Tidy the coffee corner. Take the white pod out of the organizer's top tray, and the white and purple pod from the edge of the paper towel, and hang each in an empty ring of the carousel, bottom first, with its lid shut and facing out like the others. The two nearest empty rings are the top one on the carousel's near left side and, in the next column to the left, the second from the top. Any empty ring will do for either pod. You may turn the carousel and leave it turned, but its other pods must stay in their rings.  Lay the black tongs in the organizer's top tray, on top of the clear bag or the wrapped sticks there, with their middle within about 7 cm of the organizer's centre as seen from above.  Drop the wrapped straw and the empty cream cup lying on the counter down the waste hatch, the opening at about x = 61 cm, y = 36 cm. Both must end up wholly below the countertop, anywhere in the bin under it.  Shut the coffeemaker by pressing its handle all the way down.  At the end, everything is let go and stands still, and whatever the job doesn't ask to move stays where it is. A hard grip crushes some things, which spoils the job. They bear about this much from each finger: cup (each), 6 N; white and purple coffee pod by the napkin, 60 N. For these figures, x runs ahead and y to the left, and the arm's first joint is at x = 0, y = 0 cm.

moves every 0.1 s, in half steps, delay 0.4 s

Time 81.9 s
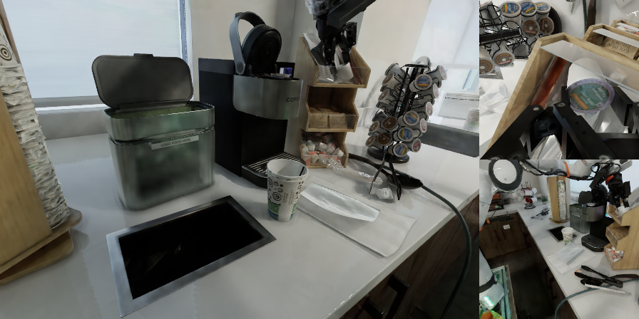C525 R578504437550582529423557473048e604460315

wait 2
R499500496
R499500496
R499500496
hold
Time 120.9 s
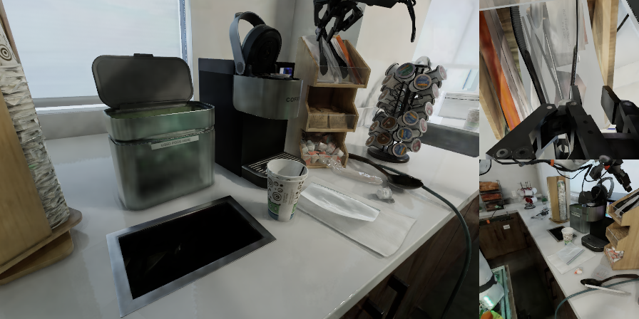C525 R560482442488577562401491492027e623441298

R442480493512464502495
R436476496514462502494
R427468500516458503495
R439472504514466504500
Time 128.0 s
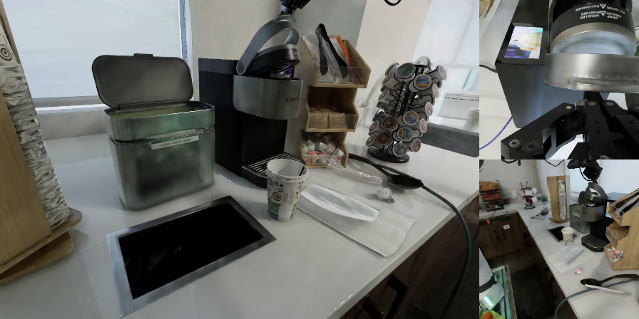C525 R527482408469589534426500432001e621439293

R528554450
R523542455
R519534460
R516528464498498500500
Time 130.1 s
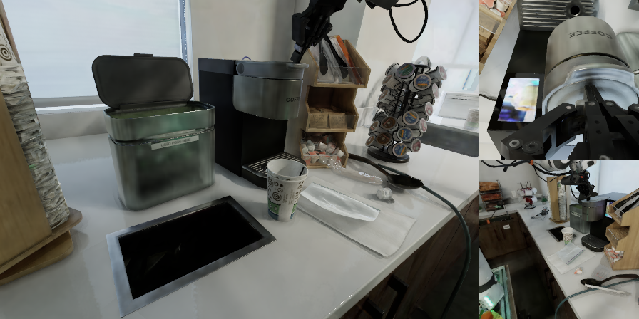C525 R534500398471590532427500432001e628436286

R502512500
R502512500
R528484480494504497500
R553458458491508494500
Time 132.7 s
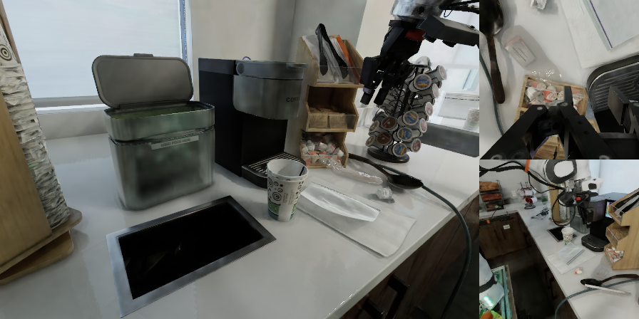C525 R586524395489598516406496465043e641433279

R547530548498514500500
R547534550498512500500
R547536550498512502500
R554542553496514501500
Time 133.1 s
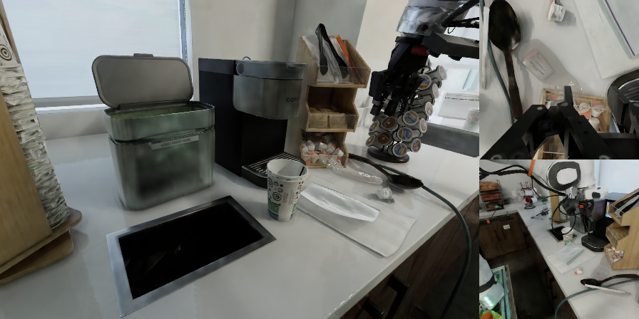C525 R595531397493599512404497472043e640434282

R543532549498512502500
R546534552498512502500
R548534554496512501500
R556540558496512501500
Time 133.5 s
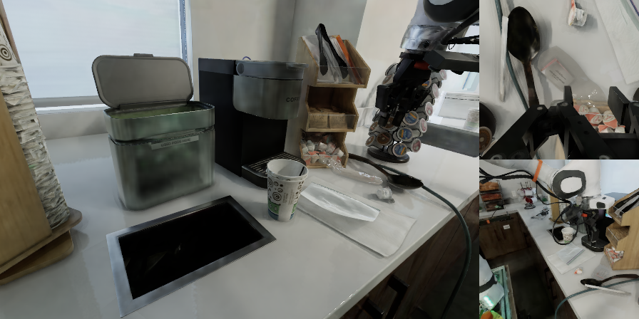C525 R604538400496599510402498479043e639435286

R544528556498508502500
R547532562498510502500
R548534564498510502500
R554538567496512501500
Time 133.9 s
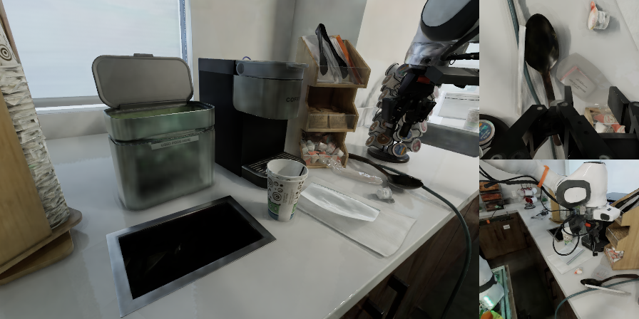C525 R613546402498600506401499486043e637436290

R546530564498508502500
R540528563498508502500
R533522560500506502500
R527518557500506502500
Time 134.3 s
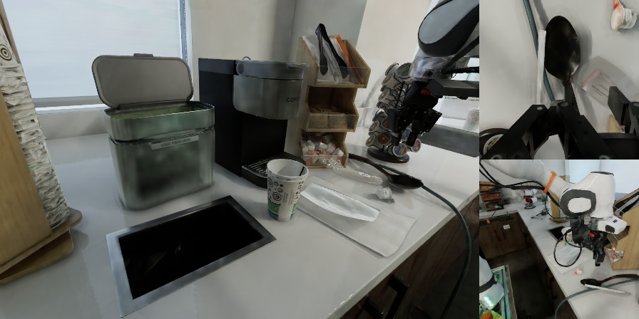C525 R621553405499600503400499492043e635438296

R524514554
R520510554502504502500
R516506551
R514502549502502502500
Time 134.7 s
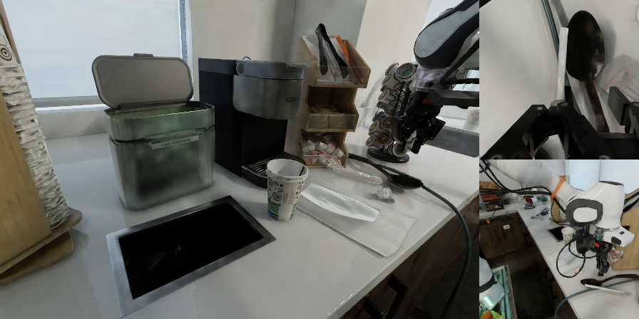C525 R628559408500600500400500497043e634440301

R512502549
R513502547502502502500
R513502547
R509500544
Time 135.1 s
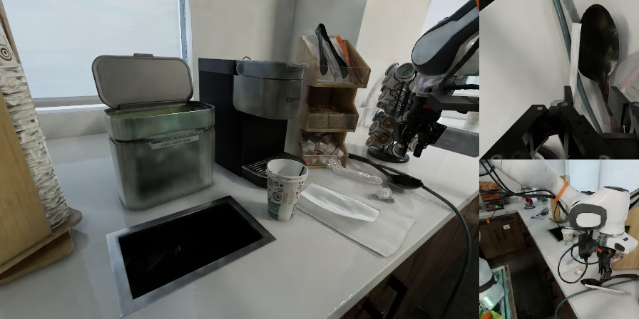C525 R631562410501600499400501500043e633442305

R503496543
R500492540
R498490540
R498490538
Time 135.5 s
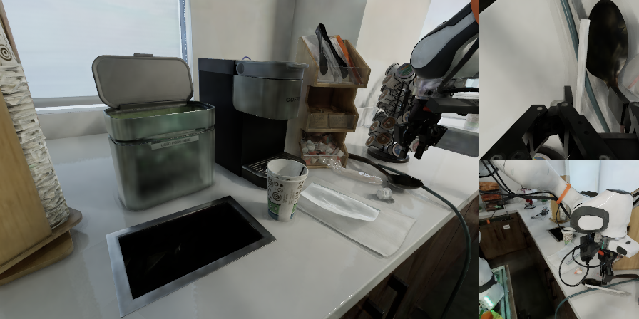C525 R633563411502600498400502501043e632443306

R498490538
R499490534
R500492526
R497494516
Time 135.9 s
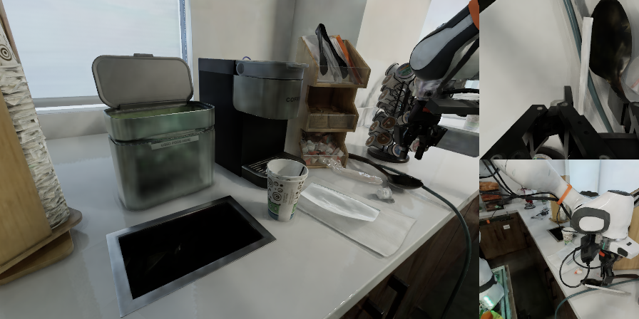C525 R633563411502600499400502501043e632443307

R495498503
R494498497
R497498493
R499498494
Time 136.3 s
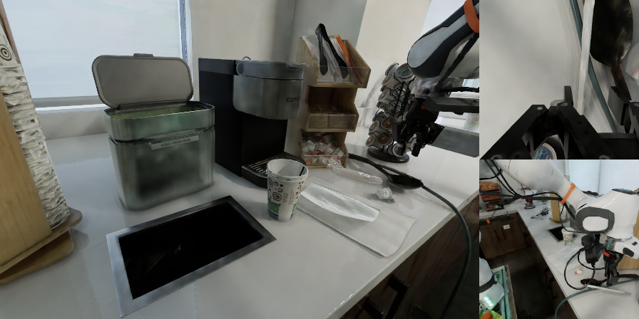C525 R634563416501600500400501501043e632444309

R501498494
R501498496
R499496496
R499496496
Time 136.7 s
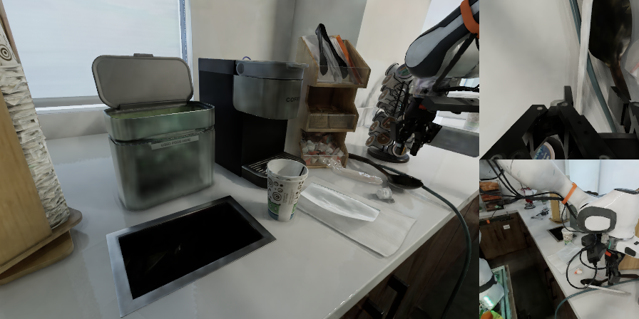C525 R633563416500600500400500500043e631445309

R499496496
R499496496
R499496496
R499498496
R501498496
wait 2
R501502496
R501502496
R503526517512500500484
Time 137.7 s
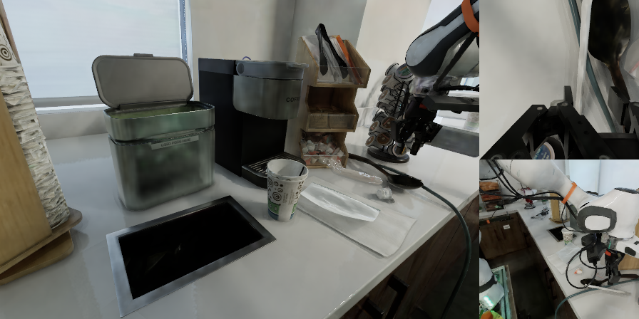C525 R633562416500600500400500500043e632445309

R506546537524502500484
R505552543528502500487
R507562544528500500500
R507562546526498500500
R507558546525498498500
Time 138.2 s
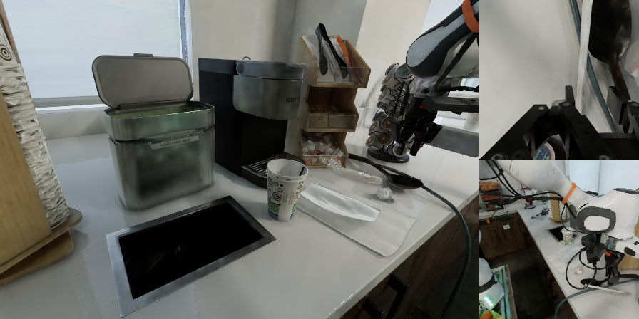C525 R633563418500600504400500501030e631445310

R506544537518498499500
R506540527512498498500
R505536521508498499500
R505534519506498499500
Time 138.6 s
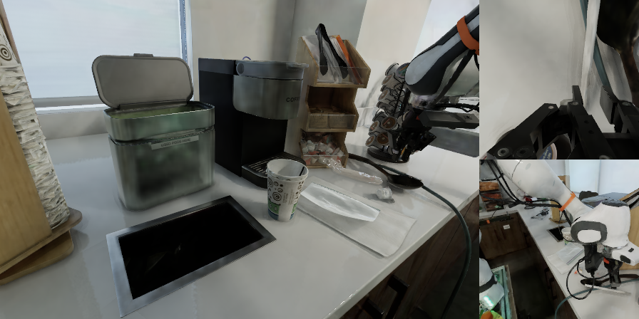C525 R634572423500598517400499502026e631446312

R503532517
R503530517
R504530515
R504528515
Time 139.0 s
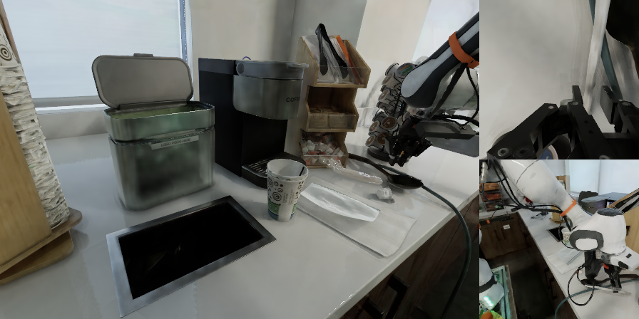C525 R634575424500598520400499502026e630448314

R506526515
R506524515
R506520515
R504516515
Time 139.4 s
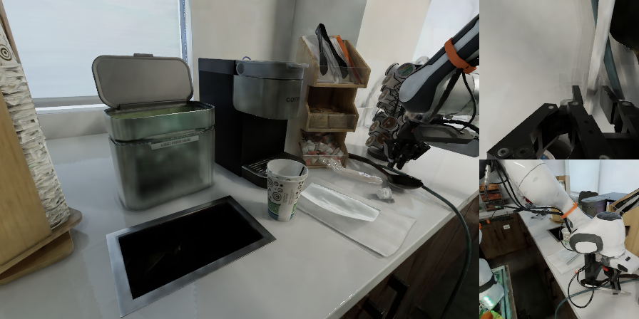C525 R634578424499598520400499502026e630449315

R504514515
R504512515
R504512513
R502508511
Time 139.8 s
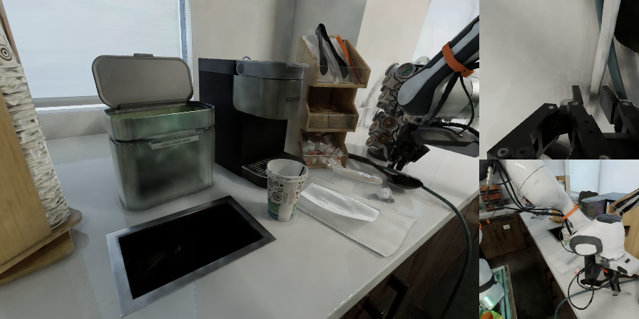C525 R634580424500598520400499502026e629450316

R501504508
R499500508
R499496508
R499496506
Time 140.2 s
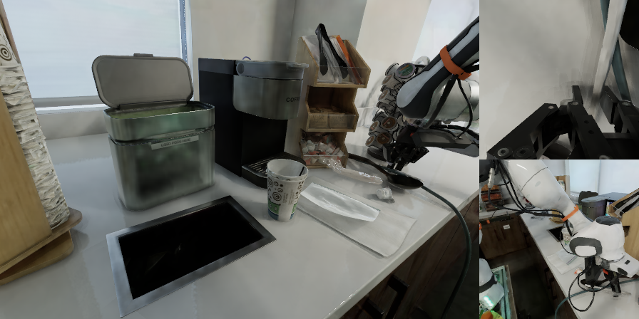C525 R634581425500598522400500501026e629450317

hold
hold
hold
hold
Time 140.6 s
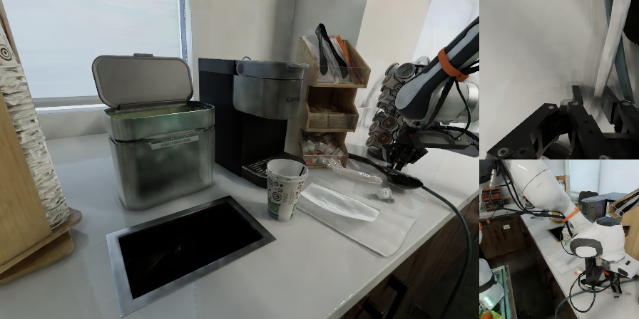C525 R634581426500597522400500501026e629451318

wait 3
R500500498498500500474
R500500498498500500474
R500500498498500500477
R500500498500500500486
R500500500500500500492
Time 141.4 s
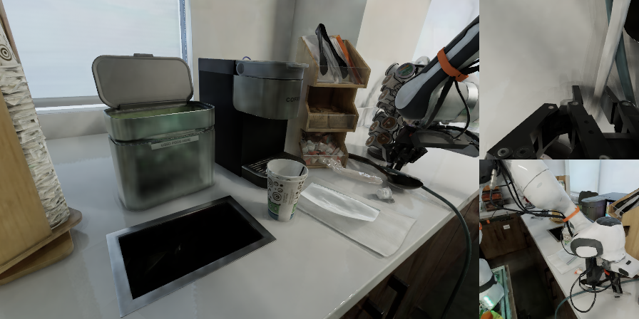C525 R634581426500598522400500501024e629451318

R500500500500500500492
R500500500500500500492
R500500500
hold
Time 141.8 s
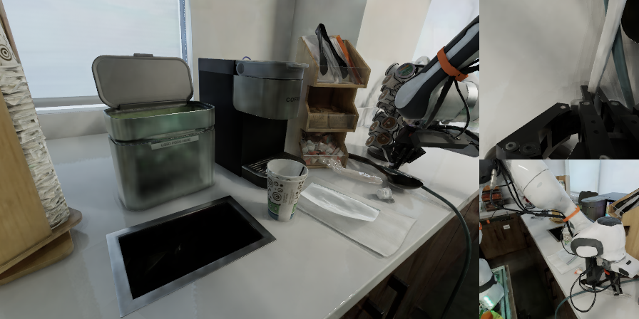C525 R634581426500598522400500501009e629450316

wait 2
R501460492
R500422486
R483396467500510500492
R468382448498518500492
R444402430496528501492
R430428416495534503492
R429452410495536503492
R431464410496538501492
R435468411496538501492
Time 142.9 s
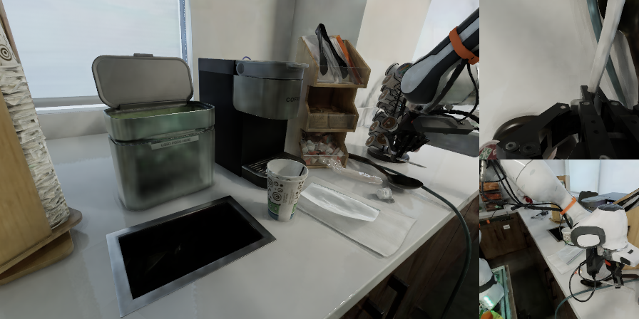C525 R631567424501598521400500507009e630446310

R437466413496540501492
R437462415495540503492
R437460415495540503492
R436460417495540503492
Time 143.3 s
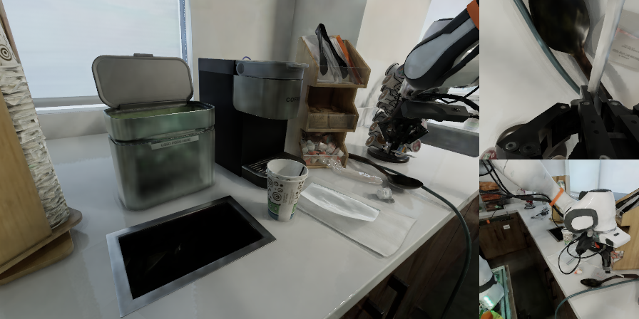C525 R619561415503598518403499525009e631441301

R436460417497540504492
R434462419498538502492
R434464419498538502492
R434464419498538502492
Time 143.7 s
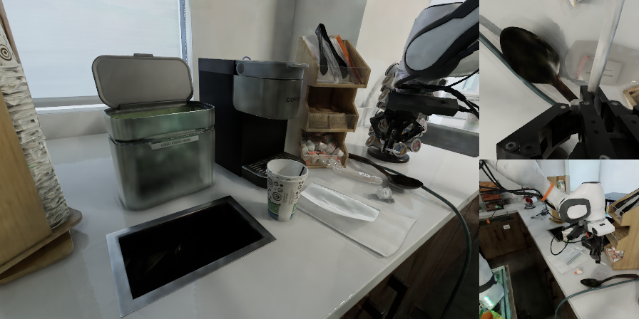C525 R608556406505599514410499543009e632438295

R434464419498540502492
R436464421498540502492
R435466423498538502492
R435468425498534502492
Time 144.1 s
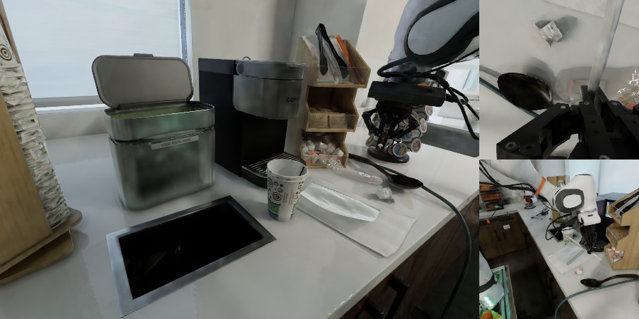C525 R597551396506599511420499559009e634436289

R434470429498534500492
R430474434498528500492
R425478439498524500492
R420480445500522500492
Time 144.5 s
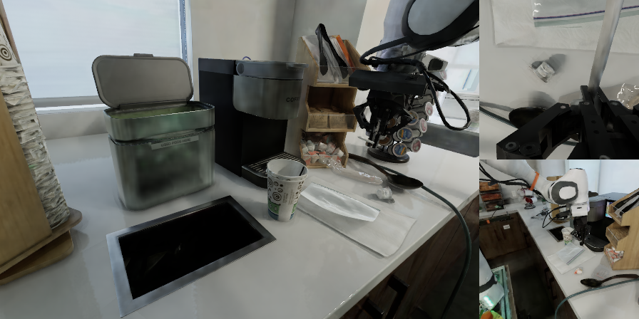C525 R586546387506600507432499573009e635435285

R442486460500516502492
R437490464500512502492
R431494465498510502492
R417496462498508500492
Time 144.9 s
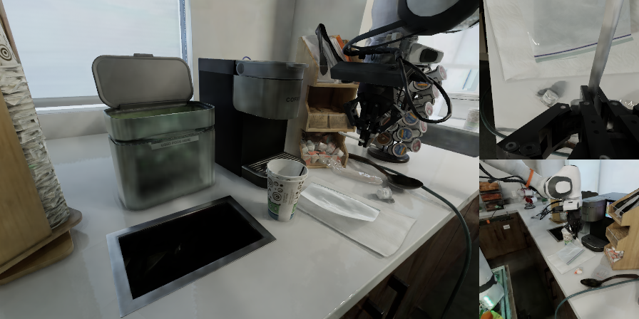C525 R573543378507600505441500581009e635434283

R428498468498506500492
R424502470
R420504471
R412504470498506500492
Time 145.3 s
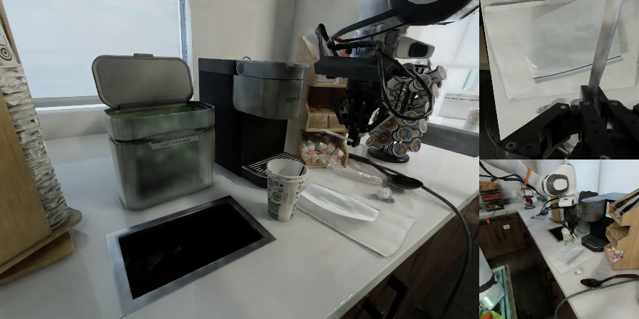C525 R565541373506600505444499583009e633434283

R425504474
R421504473
R417504473
R408504469
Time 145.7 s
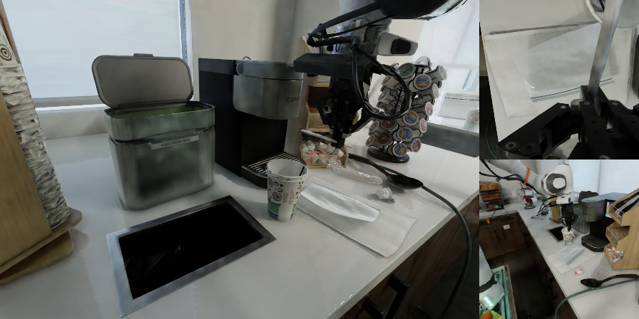C525 R554541369506600505444499583009e629435284

R423504473
R421504473
R417504473
R410504469
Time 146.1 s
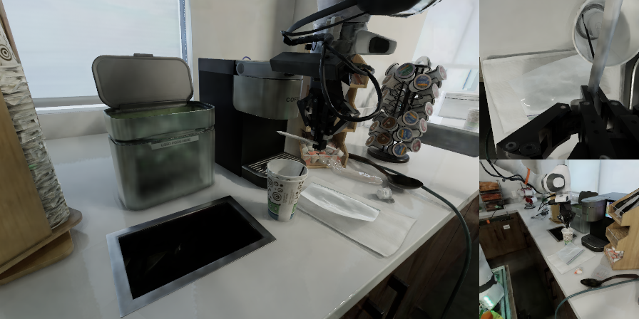C525 R543541365506600505444499583009e624436285

R423504473
R419504473
R415504472
R408504469
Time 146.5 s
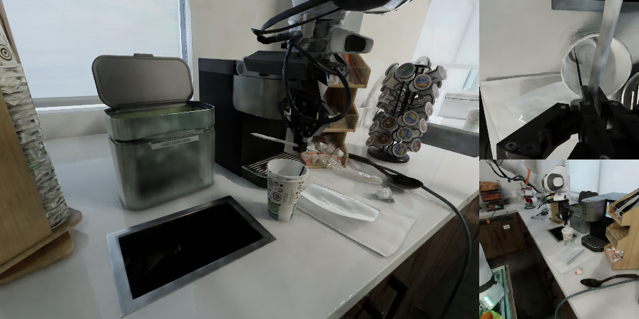C525 R530541360506600505444500583009e618439287

R421504473
R419514473
R417522475
R415528474
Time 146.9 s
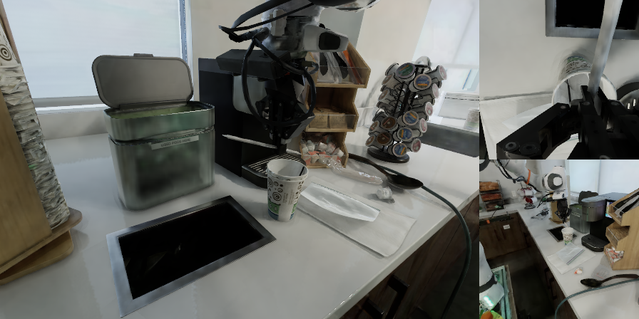C525 R520541356506600505444500583009e612441288

R419548475
R427566478
R434578481
R439588486
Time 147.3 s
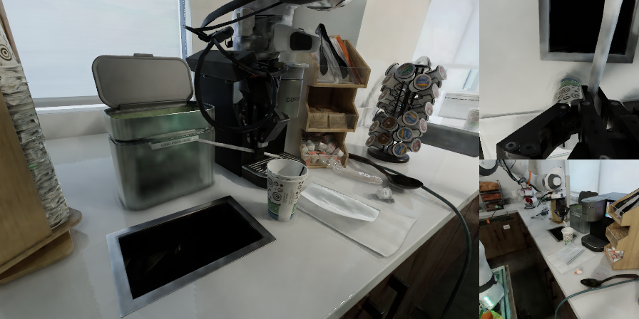C525 R509543352506600504444500583009e606445290

R443592491
R447592491
R455574493504504503492
R459564493504504503492
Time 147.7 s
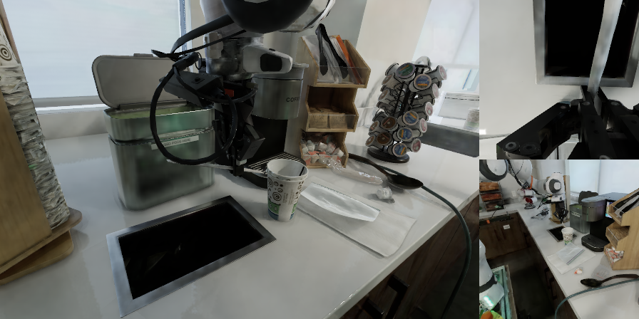C525 R501552349508600503444502583009e598450293

R461552494504504503492
R464546494504504503492
R466540495504504503492
R470536495504504503492
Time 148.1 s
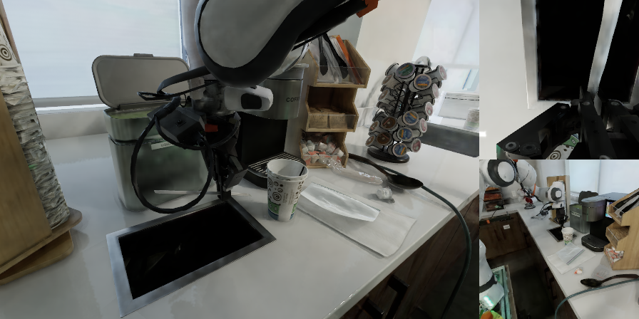C525 R496565348508600503444502583009e592456295

R474530496504504503492
R476526496504504503492
R476524496503504505492
R476522496503504505492
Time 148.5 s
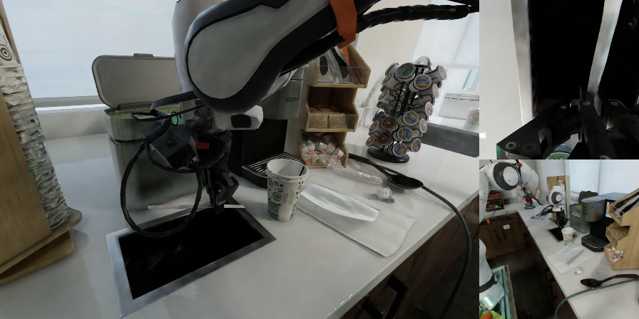C525 R493571347509600503444502583009e588459296

R479522495504504503492
R481518493
R481514493
R483510495
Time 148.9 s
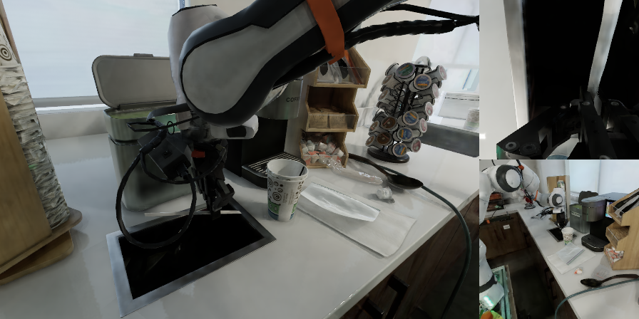C525 R492574347508600503444502583009e586461296

R485506495504504503531
R486506498504504503531
R488504496504504503530
R490506496504502503520
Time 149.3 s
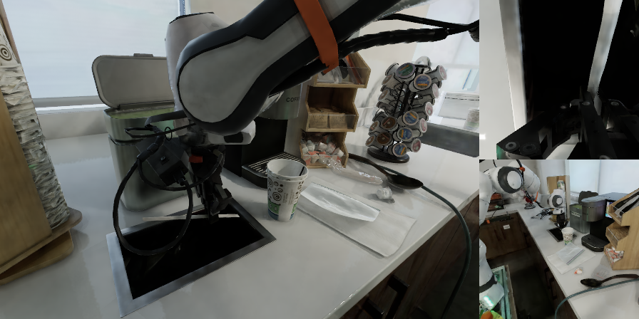C525 R491576347509600503444502583009e585462296

R494504499502502502511
hold
R503500505
R503500505
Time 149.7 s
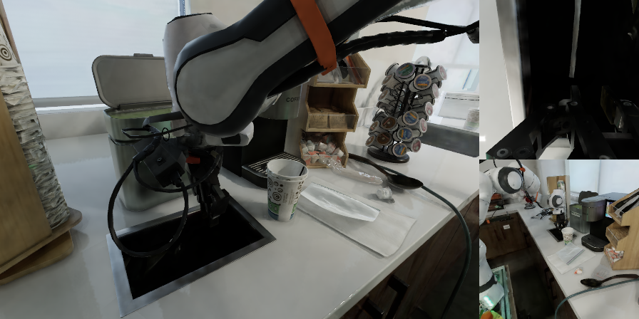C525 R489576346507600504445501584037e585463296

hold
hold
hold
hold
